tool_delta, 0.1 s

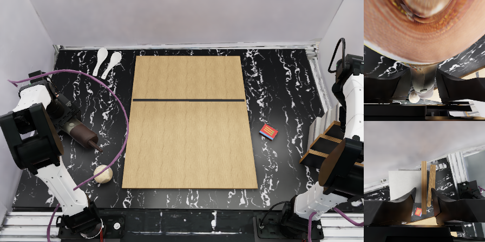R 510 743 422, 67 72 -21, -29 0 -96, 42. L -400 920 534, -5 98 21, 63 -13 76, 62. Camera 953, 0 86 51, 100 0 0

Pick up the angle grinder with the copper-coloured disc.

R500500500500500500499 L516520471501515471459
